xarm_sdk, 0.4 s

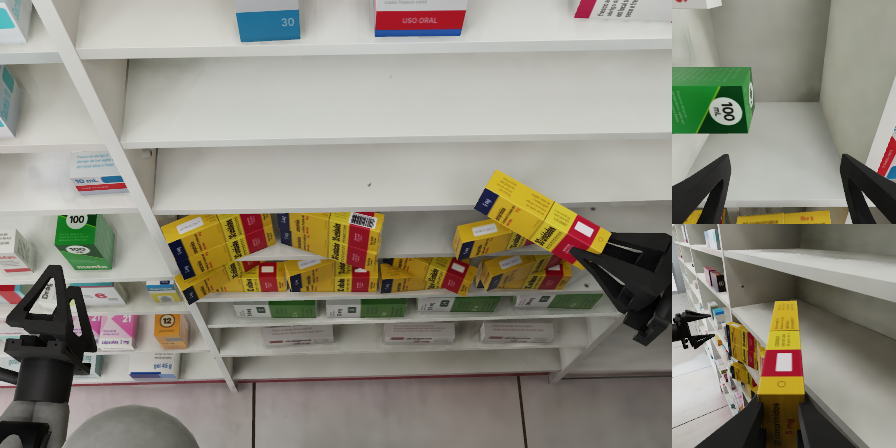R 301 -174 85, 55 84 -3, 84 -55 0, 16. L 341 369 -89, 100 -9 1, -1 1 100, 70. Camera 16 70 810, 40 -1 -92, -3 -100 0
right.set_servo_cartesian([301.4, -173.5, 85.1, 174.3, -88.3, 62.5])
right.set_gripper_position(152)
left.set_servo_cartesian([340.6, 369.0, -89.2, 89.5, 0.3, 84.9])
left.set_gripper_position(658)

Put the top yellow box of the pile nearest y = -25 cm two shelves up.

right.set_servo_cartesian([302.4, -165.1, 109.1, 180.0, -87.5, 57.4])
right.set_gripper_position(96)
left.set_servo_cartesian([340.6, 369.1, -89.1, 89.5, 0.3, 84.9])
left.set_gripper_position(652)
